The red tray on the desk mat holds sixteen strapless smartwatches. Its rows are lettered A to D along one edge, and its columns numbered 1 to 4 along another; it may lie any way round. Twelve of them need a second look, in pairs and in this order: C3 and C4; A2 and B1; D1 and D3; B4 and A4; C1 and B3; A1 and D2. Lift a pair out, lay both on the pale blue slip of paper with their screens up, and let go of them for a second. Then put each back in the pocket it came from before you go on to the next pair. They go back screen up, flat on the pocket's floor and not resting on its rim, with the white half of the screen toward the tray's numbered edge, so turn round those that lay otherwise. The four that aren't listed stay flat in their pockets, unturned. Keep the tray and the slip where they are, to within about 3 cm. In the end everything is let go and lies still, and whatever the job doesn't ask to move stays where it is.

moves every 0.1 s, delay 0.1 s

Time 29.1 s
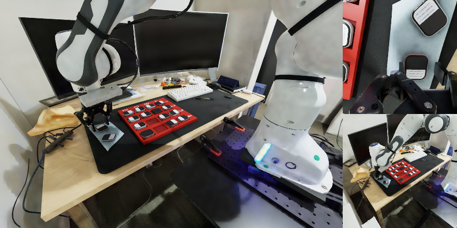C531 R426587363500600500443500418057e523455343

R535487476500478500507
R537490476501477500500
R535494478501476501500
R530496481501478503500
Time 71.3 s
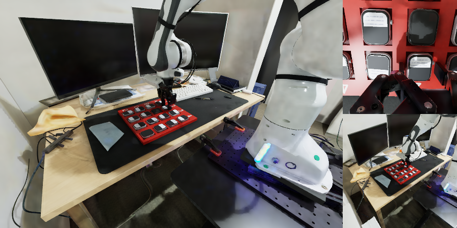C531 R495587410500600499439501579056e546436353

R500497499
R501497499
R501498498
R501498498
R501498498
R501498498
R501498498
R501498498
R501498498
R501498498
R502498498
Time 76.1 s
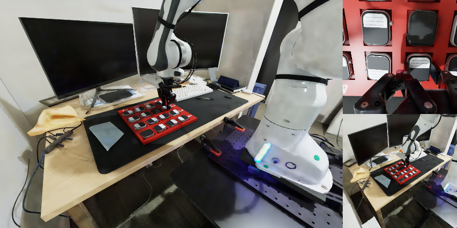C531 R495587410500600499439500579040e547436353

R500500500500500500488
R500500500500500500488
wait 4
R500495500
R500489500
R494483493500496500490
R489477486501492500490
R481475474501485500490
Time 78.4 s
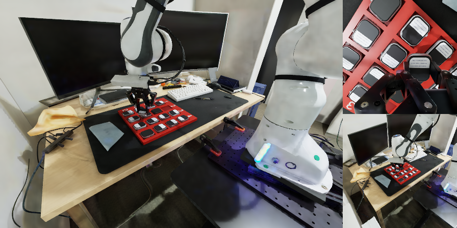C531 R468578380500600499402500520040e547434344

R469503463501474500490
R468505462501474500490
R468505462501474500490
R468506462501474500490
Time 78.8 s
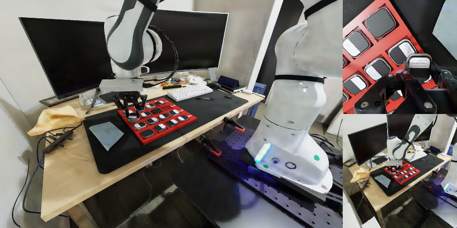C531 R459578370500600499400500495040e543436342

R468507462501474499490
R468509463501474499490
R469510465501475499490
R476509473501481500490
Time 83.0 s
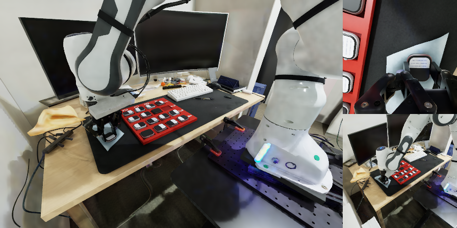C531 R441589350500600500440500420040e529447342

hold
hold
hold
hold
R500500500500500499516
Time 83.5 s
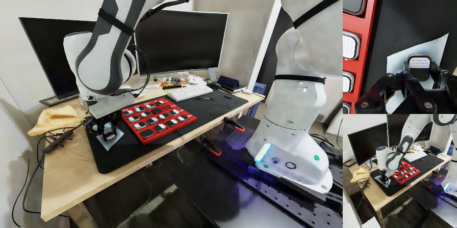C531 R441588350500600500440500420040e530447342

R500500500500500499516
R500500500500500499516
R500500500500500499507
hold
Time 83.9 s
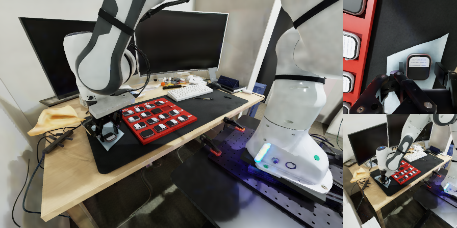C531 R441588350500600500440500420056e530447342

hold
hold
hold
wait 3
R499495500
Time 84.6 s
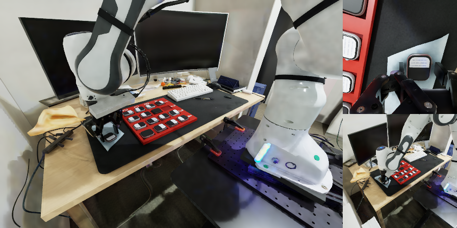C531 R441588350501600500440500420056e530447342

R499490500
R502483507500497500500
R506476513500493501500
R512476525500488501500
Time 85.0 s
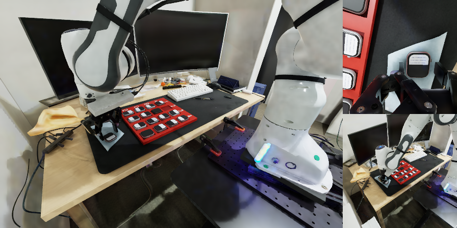C531 R441586350501600500440501420056e531446342

R518478534500484500500
R524484540499482500500
R526488541499480500500
R526491540499480500500
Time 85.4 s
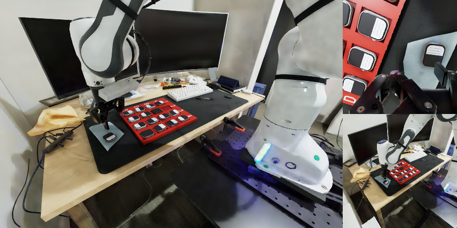C531 R444580360501600500452501412056e535442345

R526493539500479500500
R525494538500479501500
R525495538500479501500
R524496538500480501500
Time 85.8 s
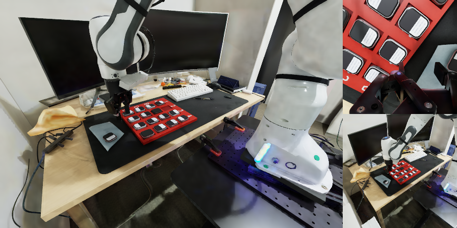C531 R451578373501600500470501405056e540440349

R523497539500480501500
R522498539500479501500
R522499539500479502500
R521500539500479502500
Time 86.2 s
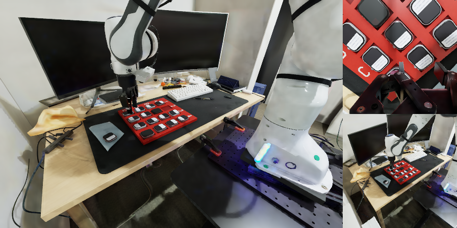C531 R456577384502600500486500401056e543439353

R521501539500479502500
R520503539500479502500
R519504539500479502500
R518506539500479503500
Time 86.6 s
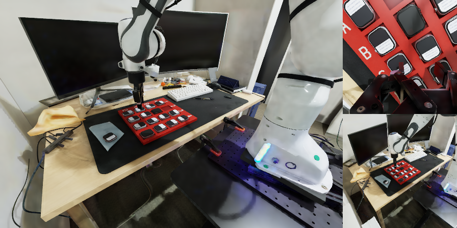C531 R464577398503600500508500400056e546439358

R516508537500480503500
R510509527500485503500
R507512522500485503500
R503514518501484503500
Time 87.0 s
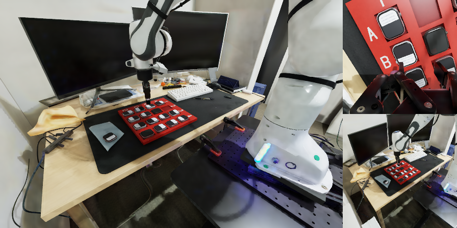C531 R471578409503600499525499403056e549439362

R500514514501486503500
R498516512501485503500
R496517510501485504500
R494516509501487504500
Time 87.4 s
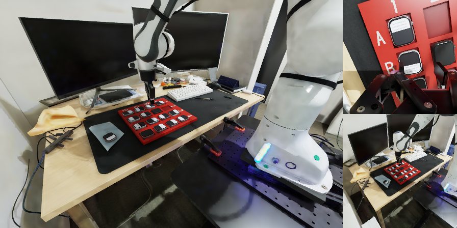C531 R474580412504600499537498407056e549440364

R493517507500486504500
R492516505500485504500
R491514504500486504500
R490514504501487504500
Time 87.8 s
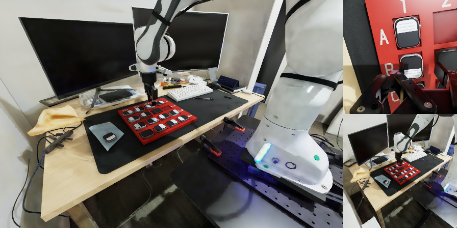C531 R475583413503600499549498413056e549441366

R490513504501488504500
R490512504501490504500
R491512504501492504500
R491510505501494504500
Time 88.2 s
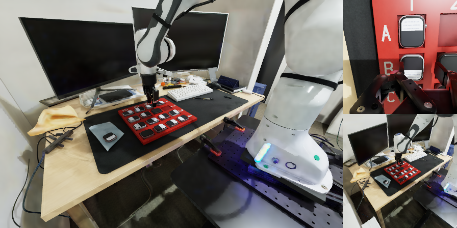C531 R474584413503600499558498418056e548442368

R491510504501496504500
R491509504500497504500
R491508504500498504500
R491507504500498504500
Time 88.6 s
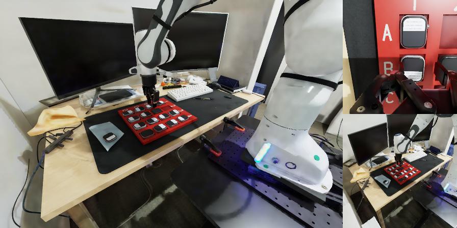C531 R474585413503600500560498420056e548442368

R491507504501499504500
R491507503501499504500
R492507502500499503500
R495505502
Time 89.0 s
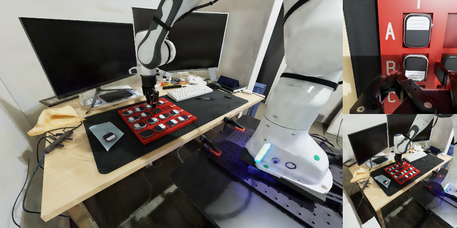C531 R473586414501600500561499420056e548443369

R497502502
R499500502
hold
hold
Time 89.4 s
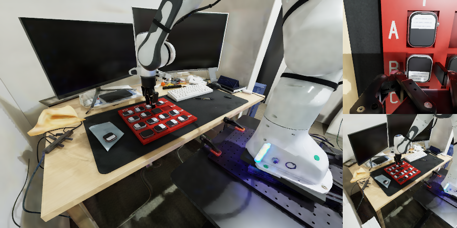C531 R472587415500600500561500421056e547444370

hold
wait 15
R501499499500500500472
R501499499500500500472
R501499499500500500475
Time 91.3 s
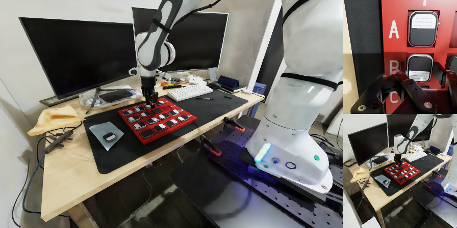C531 R472587415500600500561500421047e547444370

R501499499500500500486
R501500499500500500487
R500500499500500500487
hold
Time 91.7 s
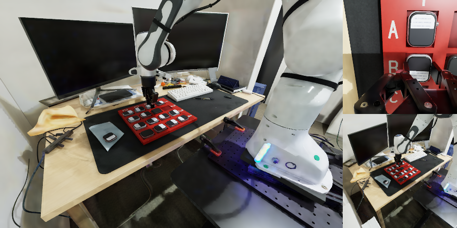C531 R472587414500600500561500421041e547444370

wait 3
R500494500
R500489500
R494483493500504500490
R490478486500507499490
R482479474499513499490
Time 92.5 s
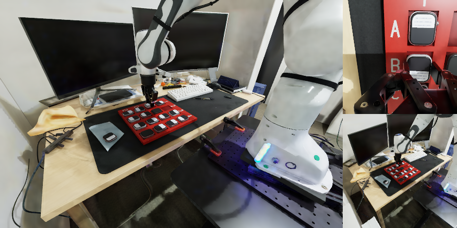C531 R471585415499600501561501421041e548443369

R476482466499518499490
R472487461499521499490
R470491460499522498490
R469494462499523498490
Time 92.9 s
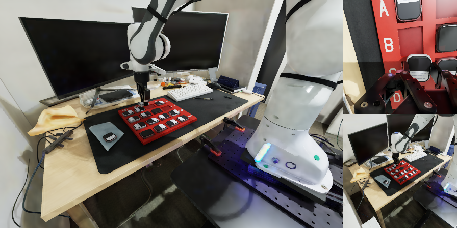C531 R464579405499600501549501413041e547440364

R468496465499524498490
R467498467500524498490
R467501468500524498490
R466504468499524498490
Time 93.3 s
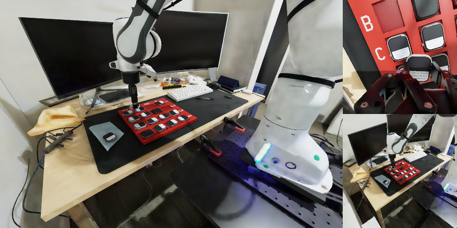C531 R455577393499600501530501404041e544440359

R464507468499524498490
R463510468499524498490
R463512469499523498490
R463514468499523498490
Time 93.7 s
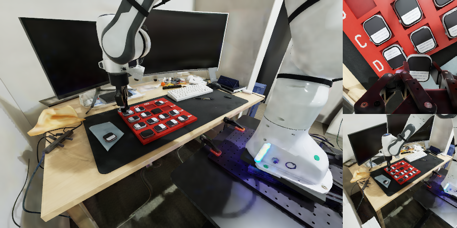C531 R446576383499600501509501400041e539442355

R462515468500524498490
R462517469500524498490
R464518471500522498490
R472517479500517497490
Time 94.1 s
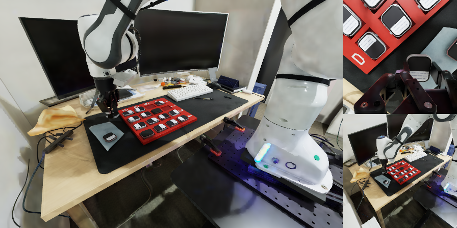C531 R437577372498600500488500401041e534445352

R476518484500518497490
R479518488500518497490
R482517492500516498490
R485518493500517498490
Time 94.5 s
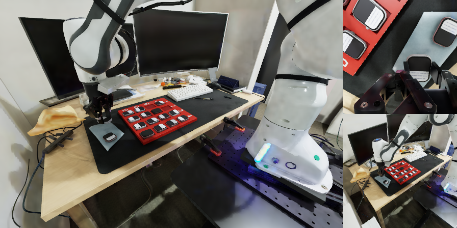C531 R431580366499600500473500404041e529449349

R487519495500518498490
R489518497500516498490
R491518498500516498490
R492518500500517498490
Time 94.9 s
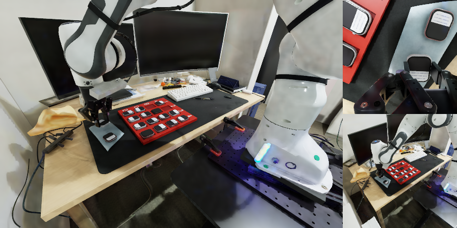C531 R428582364499600500460500409041e527451348

R493517501500516498490
R493516501500515498490
R493516501500514499490
R493515501500512499490
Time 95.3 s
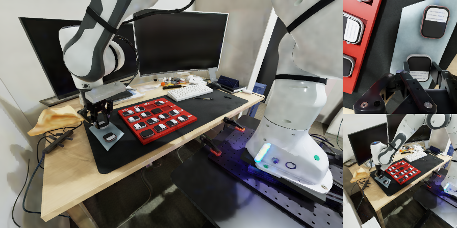C531 R428585364499600500448499415041e525453347

R494514501501510499490
R493513501501507499490
R493512500501505499490
R493512500501504499490
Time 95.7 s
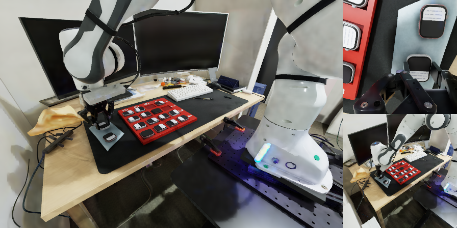C531 R428586364500600500442500419041e525453347

R493512501500504499490
R493511501500503499490
R493511502
R493510502
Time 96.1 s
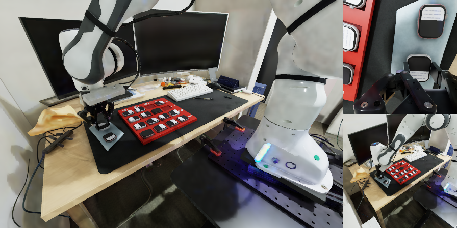C531 R428586364500600500441500419041e524454347

R494510501
R496507500
R498504499
hold
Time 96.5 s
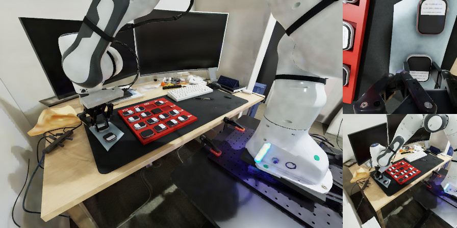C531 R426589364500600500440500420041e522456347

hold
R502499500
R503499500
R502499500
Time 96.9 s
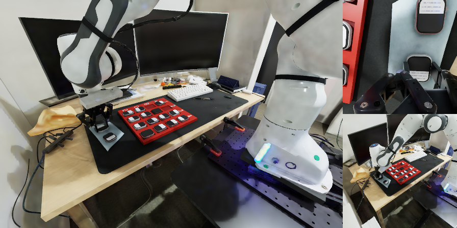C531 R426589364501600500439500420041e522457346

R502499500
R502499500
R502499500
R502499500
R502499500
R502499500
R502499500
R502499500
R502499500
R502499500
R502499500
R502499500
R502499500
hold
R501499500500500501515
R501499500500500501515
R501499500500500501515
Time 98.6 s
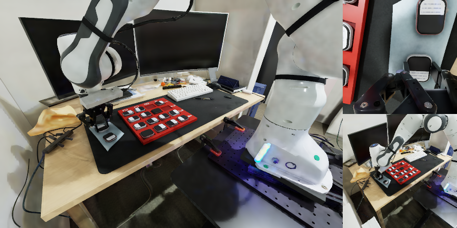C531 R427589364501600500439501420045e522457346

R500499501500500501506
R498499501
R498499501
R497500500
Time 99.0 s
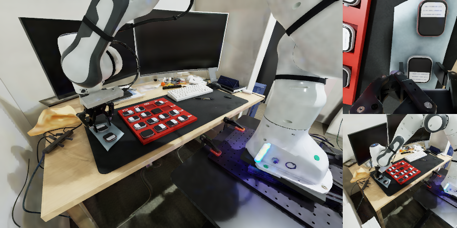C531 R427589364501600500439501420056e522456346

R498501500
R498501500
R498501500
R498501500
R499495500
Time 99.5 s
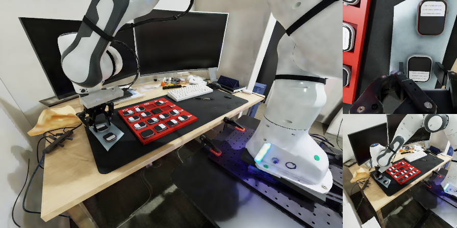C531 R427589364501600500439500420056e522456346

R499490500
R505485494
R512481488
R520483481500500499510
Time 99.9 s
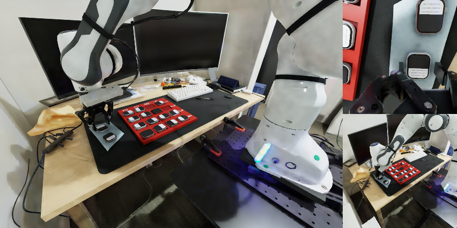C531 R427587364500600500439500420056e523455346

R525486475500500499510
R528492472500500499508
R529496471
R528500473
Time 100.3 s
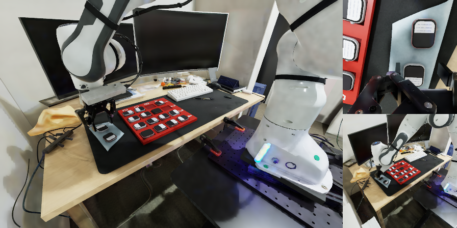C531 R432583358501600500440500420066e527450344

R525501477
R519501482
R514503487
R510505490
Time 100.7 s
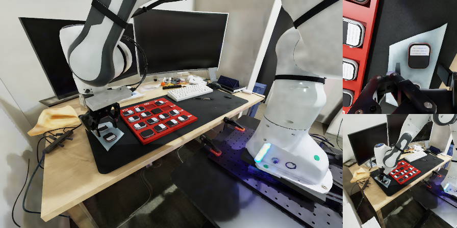C531 R439584352501600499440500420066e530446342

R506504492
R503506494
R501506495
R499505496
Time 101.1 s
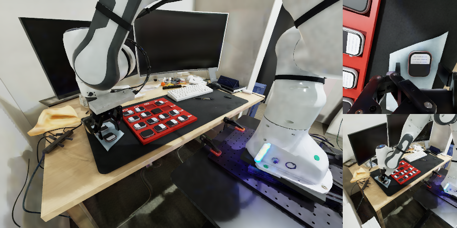C531 R441586351501600499440500420066e531446341

R498506496
R497507496
R496508497
R496508497
